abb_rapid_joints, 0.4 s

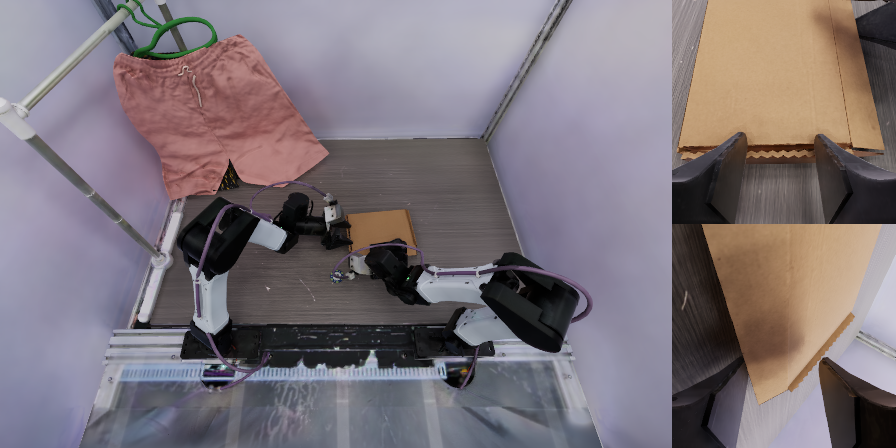R joints 52 81 21 8 36 -55, 257 -178 42, 77 3 -63, 63 5 77, 50. L joints -33 117 49 45 50 20, 310 -40 49, 8 -96 -26, -100 -8 -1, 51. Camera -116 -7 855, 49 1 -87, -1 -100 -1
T_ROB_R: MoveAbsJ [51.6,81.5,21.1,8.5,36.4,-54.9], vmax, fine, tool0;
T_ROB_R: g_MoveTo 49.6;
T_ROB_L: MoveAbsJ [-32.5,117.2,48.5,44.7,50.4,19.9], vmax, fine, tool0;
T_ROB_L: g_MoveTo 51.0;

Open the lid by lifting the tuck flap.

T_ROB_R: MoveAbsJ [52.0,79.9,21.4,7.8,36.3,-55.3], vmax, fine, tool0;
T_ROB_R: g_MoveTo 49.7;
T_ROB_L: MoveAbsJ [-32.5,116.9,48.9,42.4,50.5,20.2], vmax, fine, tool0;
T_ROB_L: g_MoveTo 50.3;
